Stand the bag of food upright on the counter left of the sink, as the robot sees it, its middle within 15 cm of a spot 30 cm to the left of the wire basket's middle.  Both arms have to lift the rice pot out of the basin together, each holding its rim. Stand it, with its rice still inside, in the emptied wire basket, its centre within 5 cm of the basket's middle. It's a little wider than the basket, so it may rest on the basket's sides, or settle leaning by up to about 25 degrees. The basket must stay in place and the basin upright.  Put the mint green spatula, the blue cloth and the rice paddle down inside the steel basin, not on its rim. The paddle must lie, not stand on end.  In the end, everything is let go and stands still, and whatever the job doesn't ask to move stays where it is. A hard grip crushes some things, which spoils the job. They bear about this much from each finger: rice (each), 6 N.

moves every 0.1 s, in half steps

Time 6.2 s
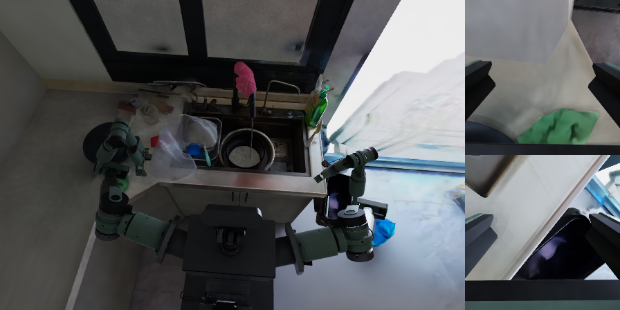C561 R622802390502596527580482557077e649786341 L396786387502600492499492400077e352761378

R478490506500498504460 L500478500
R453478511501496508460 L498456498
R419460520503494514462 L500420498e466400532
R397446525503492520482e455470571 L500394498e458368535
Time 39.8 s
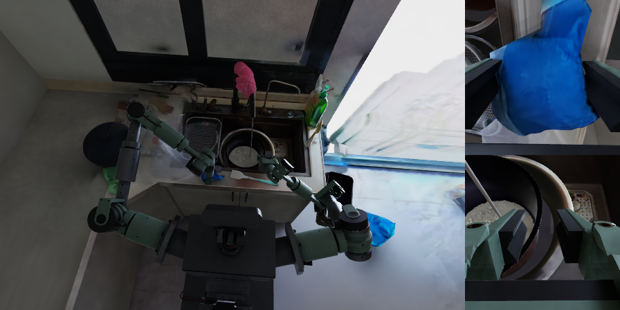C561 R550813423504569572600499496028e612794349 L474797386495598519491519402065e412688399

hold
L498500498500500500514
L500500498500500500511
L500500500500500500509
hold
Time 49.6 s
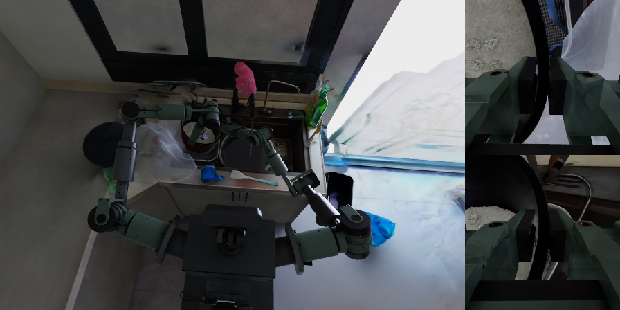C561 R482794465447552567585529545012e578781359 L449783424464593505465492407009e407689400

hold
hold
hold
hold
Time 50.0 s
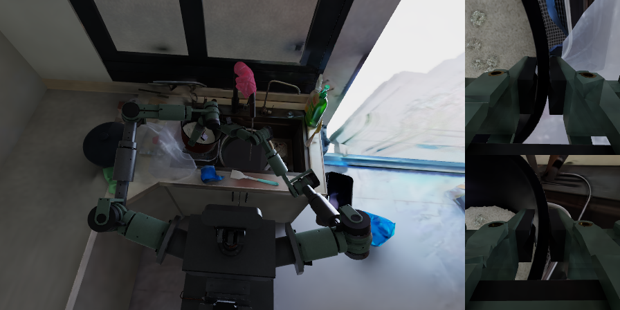C561 R482794465447552567585529545012e578781359 L449784424464593505465492407009e407690400

hold
hold
hold
hold
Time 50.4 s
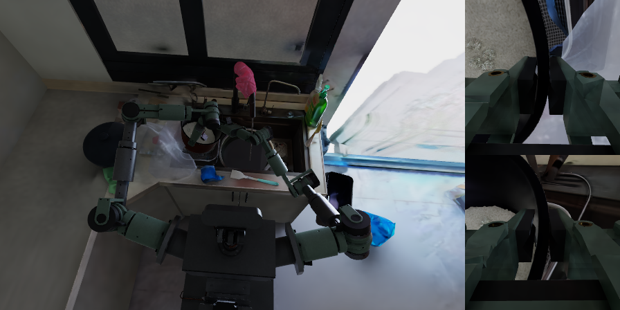C561 R482794465447552567585529545012e578781359 L449784424464593505465492407009e407690400

hold
R500498502500502502525 L500500500500500500540
R500498502500502502525 L500500500500500500540
R500498500500500500522 L500500500500498500540
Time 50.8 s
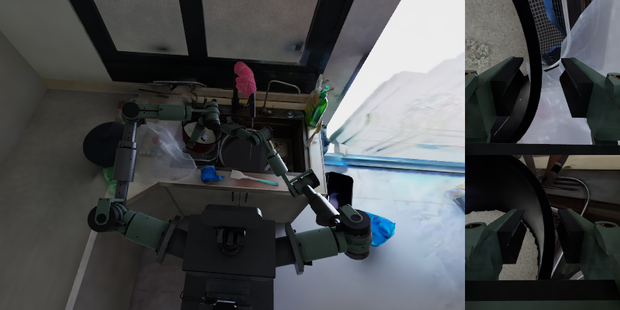C561 R483793466447551568585530544032e578782359 L450784423465593505463491407041e407690400

R500502498498500500506 L498500502502498500540
L500500502502500500528
L500500500500500500518
L500500500500500500505
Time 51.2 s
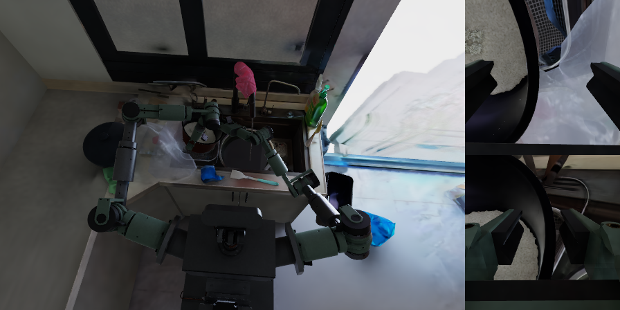C561 R483793466447551568585530544035e578781359 L450784423465593505464492407075e407690400

hold
hold
hold
hold
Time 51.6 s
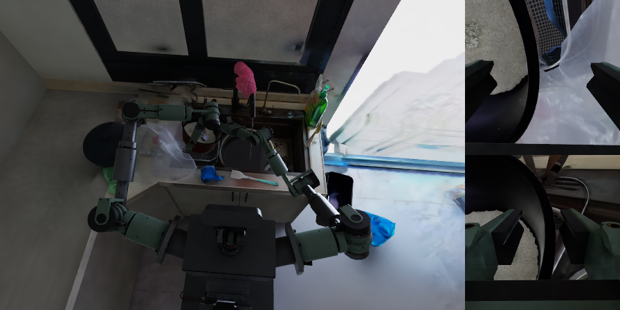C561 R483793466447551568585530544035e578781359 L450784423465593505464492407075e407690400

hold
hold
hold
R511484485 L506482500
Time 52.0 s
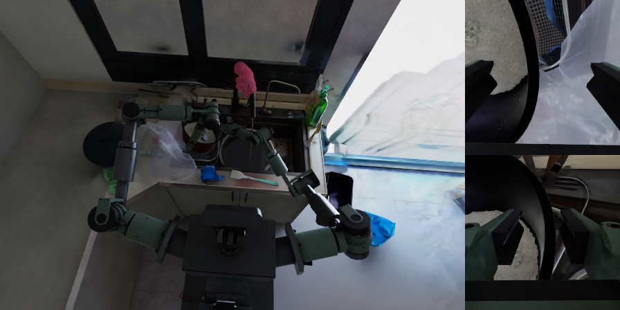C561 R483792465447551568585530544035e579782359 L450783423465593505464492407075e407689400

R522470472 L514464499
R533460460502498498500 L525452486502496496500
R541456449500496496500 L534446474503494492500
R549466424501486486500 L546466441511490479500
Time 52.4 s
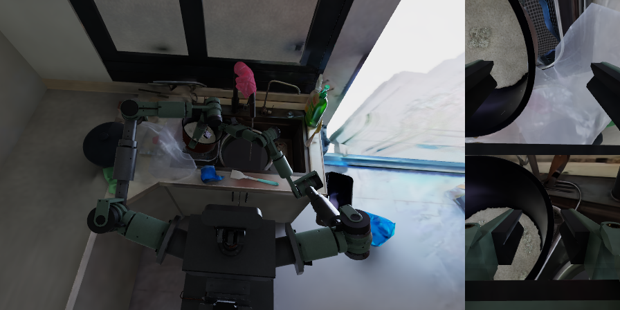C561 R489784458447552567585529545035e582784358 L454775420467594506466494406075e408684398

R556476404502476478500 L552490412516482469500
R563486393502472472500 L552498404518482465500
R565490389502468468500 L554500404518482465500
R564494387500466468500 L552512410516484469500
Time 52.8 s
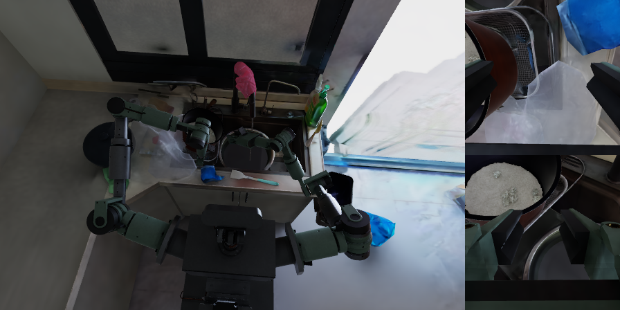C561 R503780432445564554576510565035e595784361 L467774398492598516484515402075e400679397

R567492389500468470500 L546526415514488473500
R573500395498466472500e535490512 L532542436507494483500
R579510398494464474500e535494508 L521554456501500492500
R583516402490464477500 L512546475
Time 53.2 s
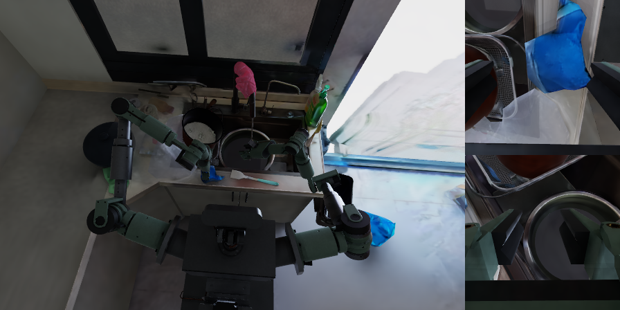C561 R518781410447576538557498582035e603781365 L474782386503598521490521403075e403681397

R586520404491464479500 L507534483
R588522406489466479500 L503518492e511530509
R588524406488466477500 L500506498e503526508
R576520417491468481500
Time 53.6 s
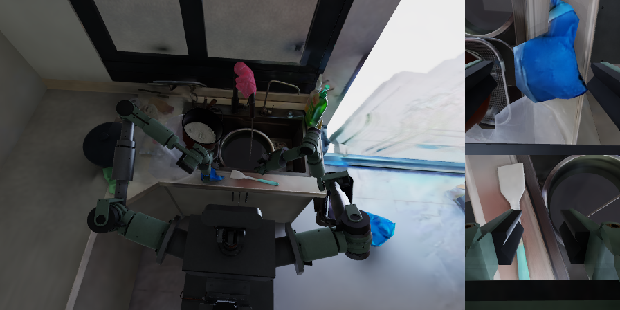C561 R536785390453586518533498594035e612779366 L474786385503598521490521403075e404686399

R565516429493472484500e516502495
R547510451493480488500e506504496
R532508466495488492500
R515504483498494496500 Le502516504
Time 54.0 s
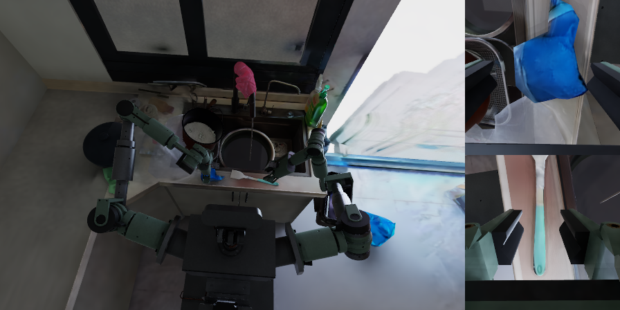C561 R544787380457590509521500598035e614779365 L474786385503598521490521403075e404686399

R504502496 Le502516504
hold
hold
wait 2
R492518501 L500514500
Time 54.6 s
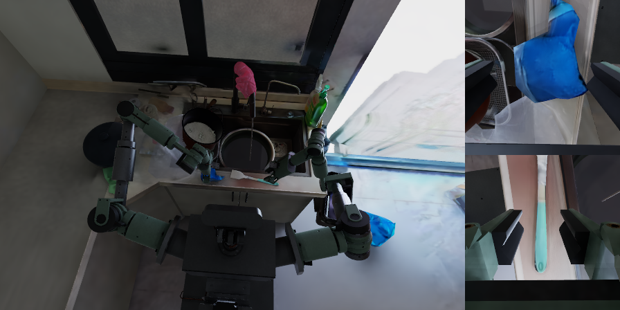C561 R545788380458590509520500598035e615780364 L474786385503598521490521403075e404688400

R482538503 L498530502
R478554504 L498538502
R476560504 L498538500500502500500
R480548501 L498534498e503544510
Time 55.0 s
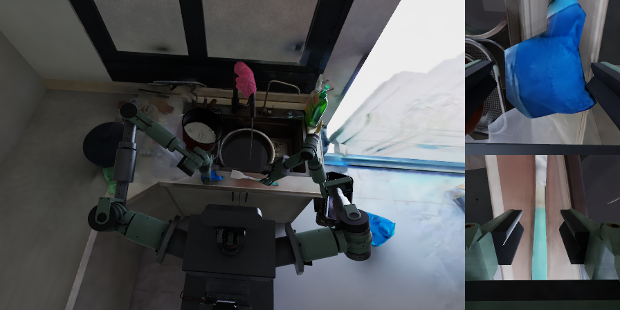C561 R540798381458590509520500598035e616785359 L474793386503598521489522403075e405693401

R484534501 L498530498e503544508
R486526503 L500526498
R490524501 L500522500
R494514500 L500512500
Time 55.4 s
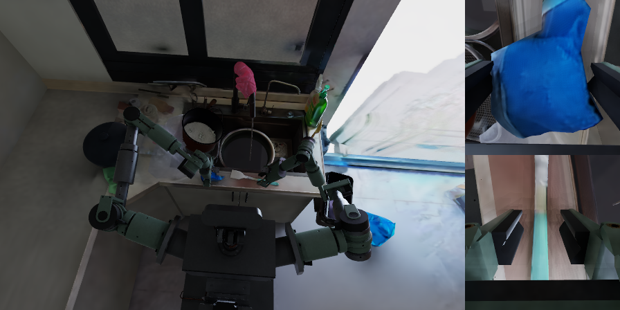C561 R538804381458590509521500598035e617788356 L474798385503598521489522403075e405699402

R498504500 Le502514502
Le502512502
hold
hold
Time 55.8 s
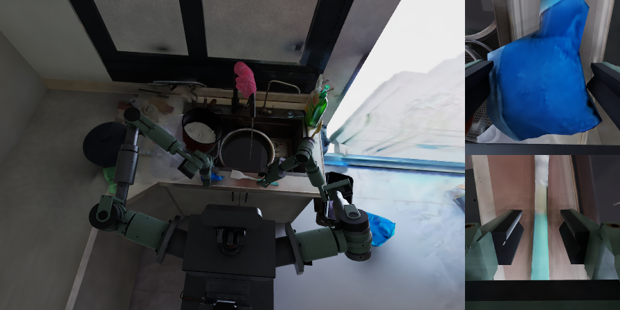C561 R538804381458590509521500598035e617788356 L474798385503598521489521403075e405700402

hold
R500500500500500500495 L500500500500500500495
R500500500500500500495 L500500500500500500495
R500500500500500500490 L500500500500500500490
R500500500500500500490 L500500500500500500490
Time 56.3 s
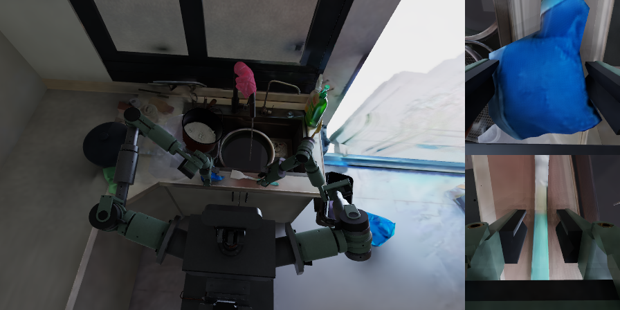C561 R538804381458590509521500598025e617788356 L474798385503598521489522403067e405700402

R500500500500500500490 L500500500500500500490
R500500500500500500490 L500500500500500500490
R500500500500500500491 L500500500500500500495
R500500500500500500492 L500500500500500500495
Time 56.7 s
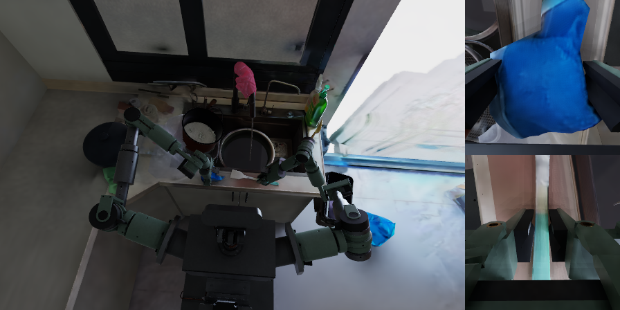C561 R538804381458590509521500598013e617788356 L474798385503598521489522403066e405700402

R500500500500500500493 L500500500500500500495
R500500500500500500495 L500500500500500500505
R500500500500500500495
R500500500500500500505
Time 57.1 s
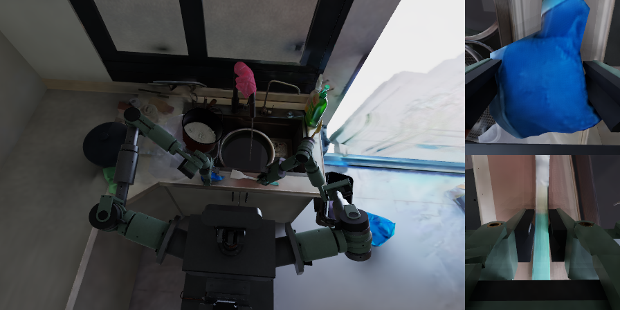C561 R538804381458590509521500598013e617788356 L474798385503598521489522403066e405700402

hold
hold
hold
R500476500
R500450500
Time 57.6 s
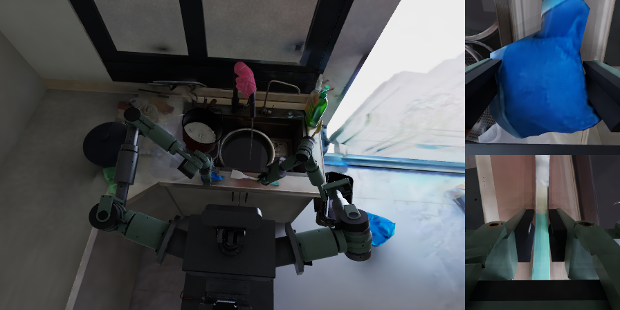C561 R538801381458591508521501598013e615787358 L474798385503598521489522403066e405700402

R497442538502518502500
R493446575502536502500
R491476605502550500500
R490502623500560500500
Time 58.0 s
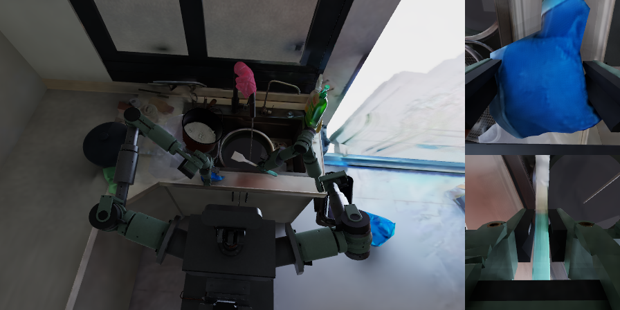C561 R537794398462590521549500587013e609780365 L474798385503598521489522403066e405701402

R491514629500562500500
R489514629502562500500e447490510
R484540615500562498500e439504494
R479566600500560500500
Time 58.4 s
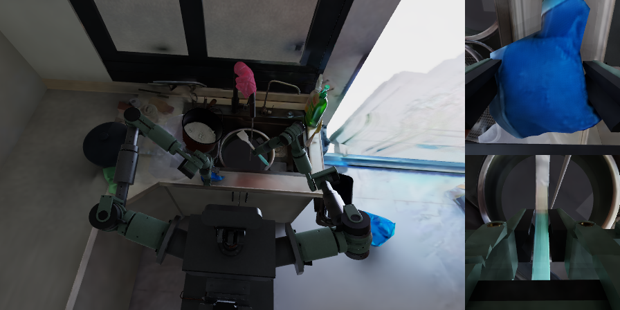C561 R535799421474590534580500560013e601779366 L474798385503598521489522403066e405701402

R477594574500552500500
R474612552500546498500
R474620534500538498500
R476618530500534500500e455532455
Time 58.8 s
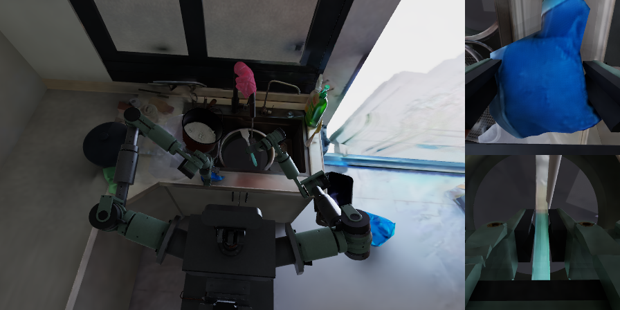C561 R530823435489590542597500525013e591786358 L474798385503598521490522403066e405701402

R485616517500522500500e469532456
R488612507500512500500
R494594500
R498578498
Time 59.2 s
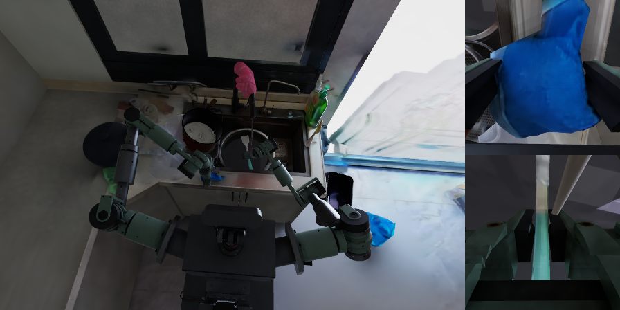C561 R528845437493590543599500517013e588791351 L474798385503598521490522403066e405701402

R498556498
R502540498
R500530500
R500526500e510500503
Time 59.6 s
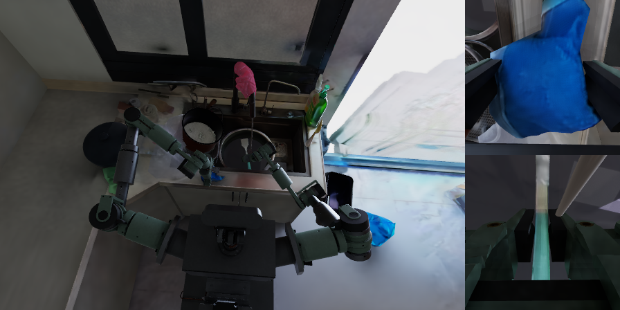C561 R527853437493590543599500517013e588793349 L474798385503598521490522403066e405701402

R500514500e510498505
R502504500
hold
hold
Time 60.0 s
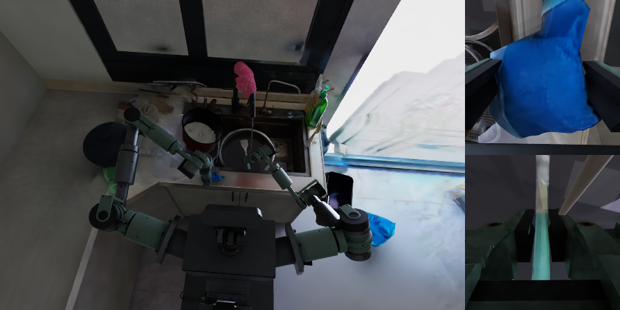C561 R527854437493590543599500517013e589793349 L474798385503598521490522403066e405701402

R500500500500500500539
R500500500500500500539
R500500500500500500531
R500500500500500500512
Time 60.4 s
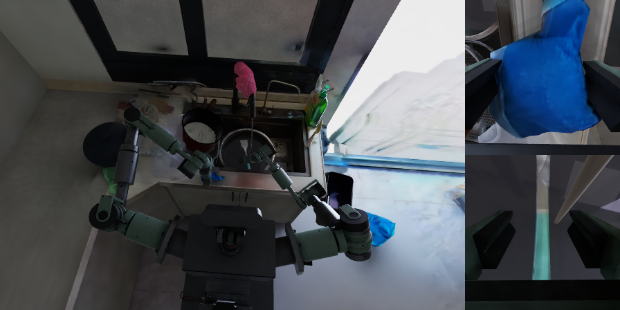C561 R527854437493590543599500517050e589793349 L474798385503598521490522403066e405700402

hold
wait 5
R506478496 L500478500
R509454491 L502456500
R513422485 L535450520
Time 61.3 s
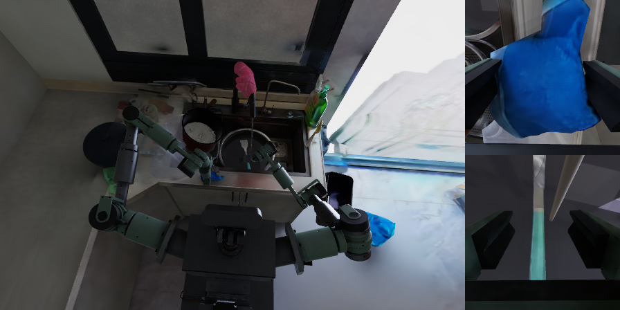C561 R529848435493590543599499517051e590793350 L475793386503598521489521403065e406698402

R517398481 L567456539502496500500
R529388480506506500500 L590478554e566500493
R541388479512514497500 L599496563500496500500e574514491
R563398482522526494500 L588508578
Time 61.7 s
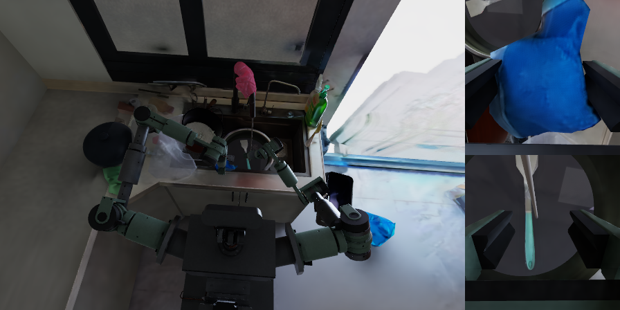C561 R536824431498587549600498509051e592791353 L494789399502598522492522403065e418696400

R579404485530536496500 L574512591
R587408484534540494500 L559516602
R591412484534542494500 L547518607
R593410484536544494500 L537538598
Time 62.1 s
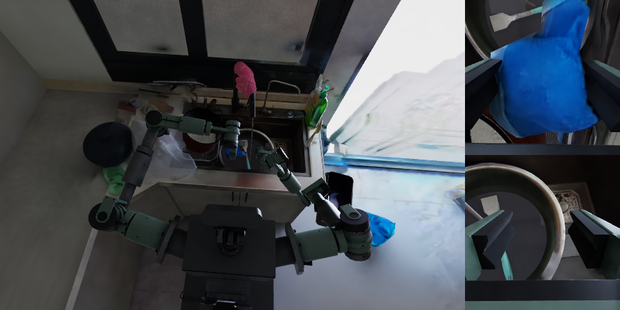C561 R552807428516575565598495481051e594792352 L504791418502598522491522403065e426700399

R593410484538544493500 L530560586
R599420481541538489500 L518582557
R605428483545532485500 L508594534
R615444484549524477500 L504600522
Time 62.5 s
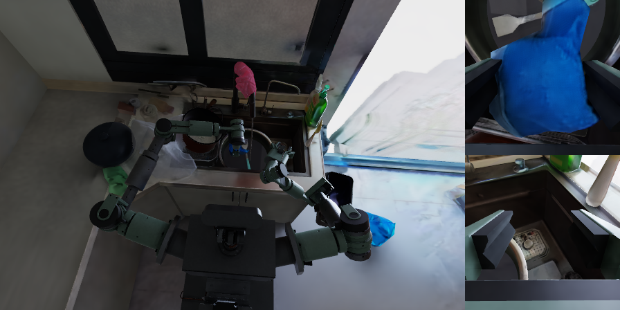C561 R573789424541550576588499453051e599792352 L509807431502598522492522403065e433711397

R621456486552516470500 L502598522
R609468486546510471500 L501600520
R593474488538508473500 L501600518
R566482491527506482500 L501594516
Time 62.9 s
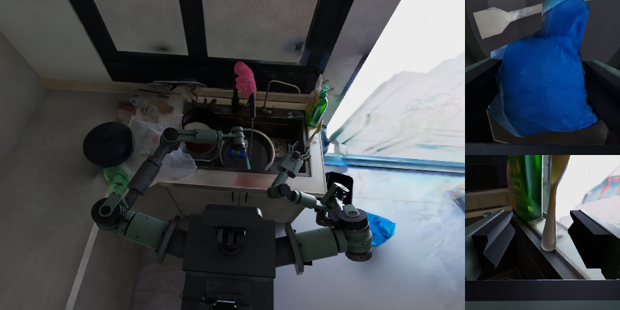C561 R597781421556511582583500444051e621796345 L509830436502598522492522403065e437726395

R544490493517502487500 L501590516
R522496496510500493500 L501570510
R508500499 L500552504
L502540502
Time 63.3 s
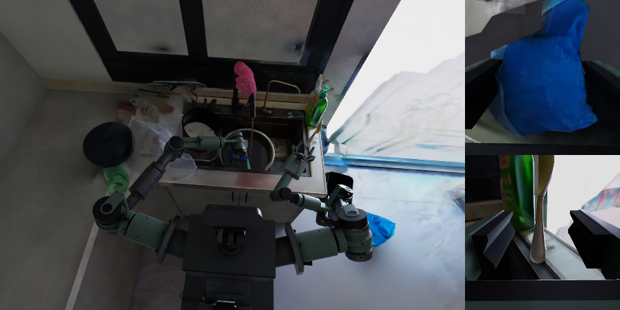C561 R601780421556503583583500444051e627796343 L509843438502598521492521403065e440735392

L500534502
L500530500
L500528498
L502516498
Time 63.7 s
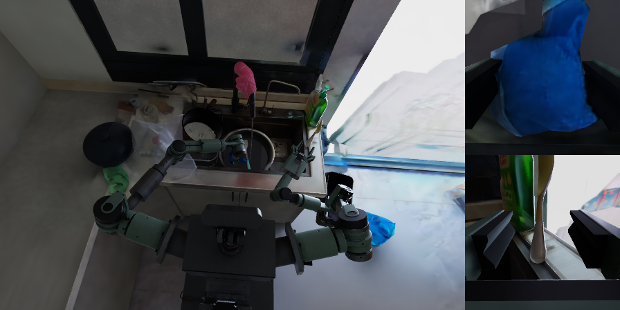C561 R601780421556503583583500444051e627796343 L509850439502598521492521403065e442740390

L502504500
hold
hold
hold
L500500500500500500514
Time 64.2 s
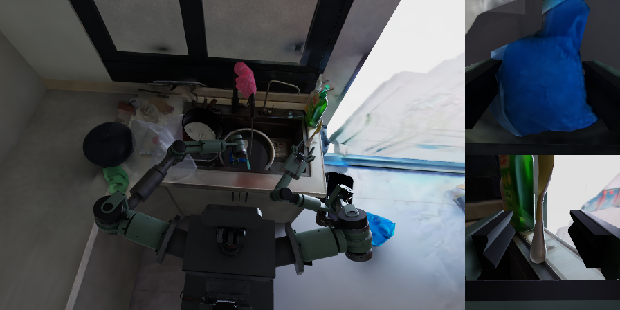C561 R601780421556503583583500444051e627796343 L509850439502598521492521403066e443740389

L500500500500498500511
L500500500500498500509
hold
hold
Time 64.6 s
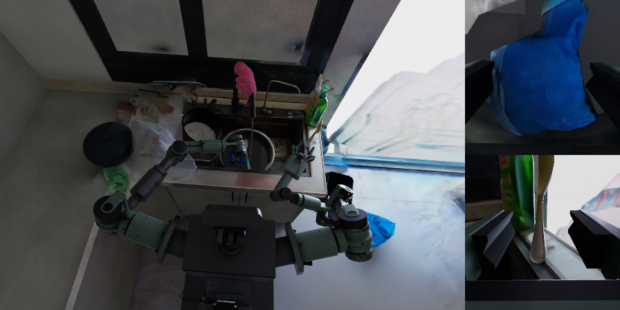C561 R601780421556503583583500444051e627796343 L509850439502598521492522403074e443740389

hold
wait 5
L500480498
L498458494
L499430492
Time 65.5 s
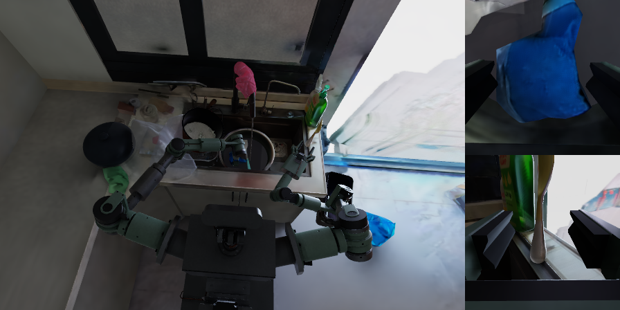C561 R601780421556503583583500444051e627796343 L509845437502598521493521402074e441736391

L497412492
R509502515 L497402488
R518506533 L495398486
R529510546 L493394480
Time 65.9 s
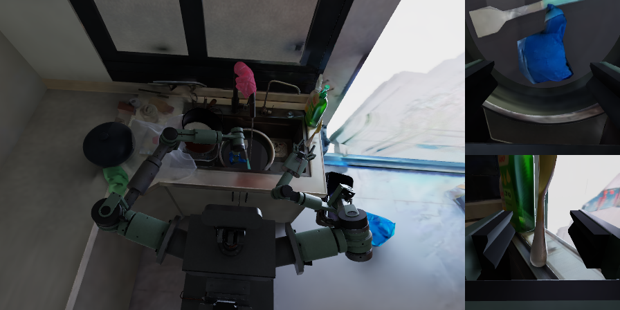C561 R603782425556503583583500444051e630795343 L508825433502598521493521403074e435722396

R534512552 L492392476
R532510552 L488388471
R529510548 L488388467
R525508536e514496497 L481392459
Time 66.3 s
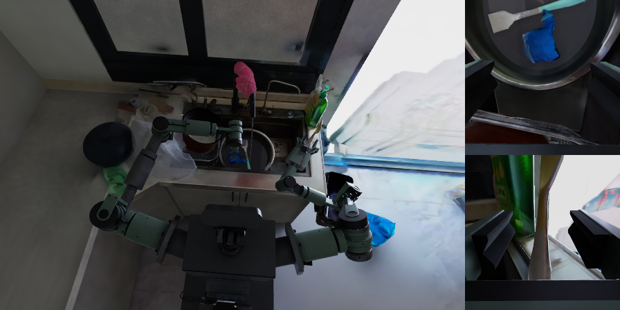C561 R610784435556503583583499444051e635793344 L506802426502598521493521403074e429708398

R520506525e508500495 L474398450
R515504519 L462416438
R513504517 L453430429
R507502510 L455448435
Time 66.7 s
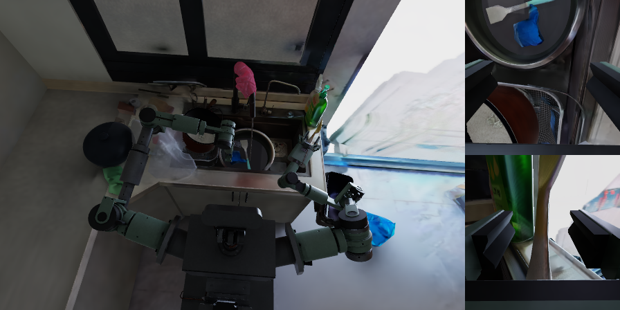C561 R613784439556503583583499444051e637792344 L498786412502598521493521403074e421696399

L460460445
L471474460e476468498
L482482473e484474497
L491492489
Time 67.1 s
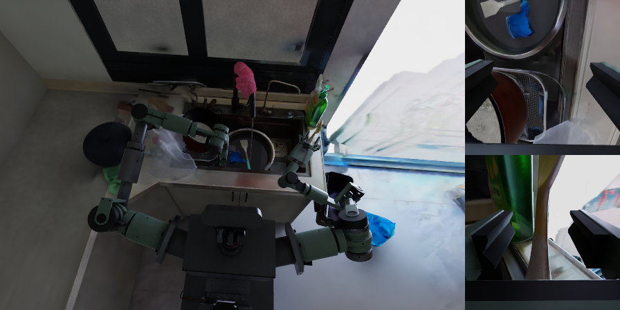C561 R613785439556503583583499444051e637792344 L493781404502598521492521403074e416691399

L498498498
hold
hold
R500500500500500500494
R500500500500500500494
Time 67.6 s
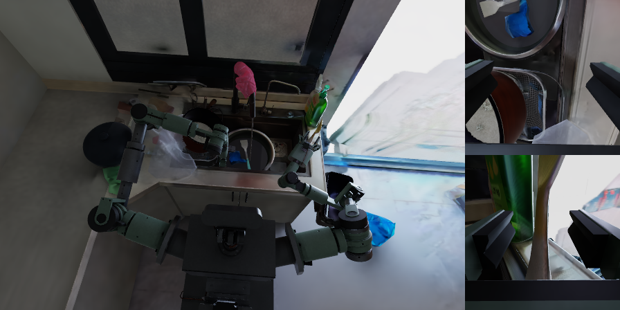C561 R613785439556503583583499444048e637792344 L492781404502598521492521403074e416691399

R500500500500500500488
R500500500500500500488
R500500500500500500488
R500500500500500500488
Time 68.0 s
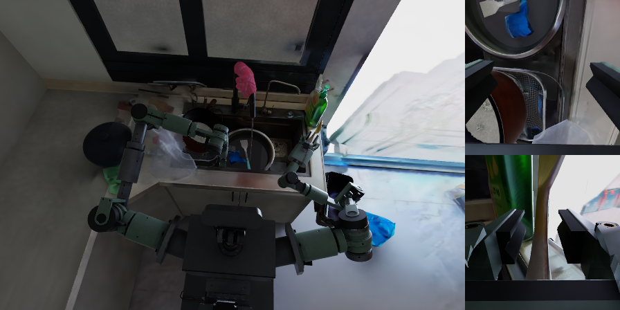C561 R613785439556503583583499444031e637792344 L492781404502598521492521403074e416691399

R500500500500500500488
R500502500500500500488
R500500500500500500488
R500500500500500500490
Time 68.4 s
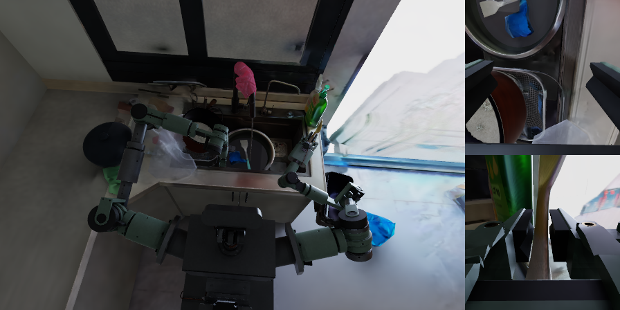C561 R613785439556503583583499444014e637792344 L492781404502598521492521403074e416691399

R500500500500500500492
R500500500500500500492
R500500500500500500495
R500500500500500500504
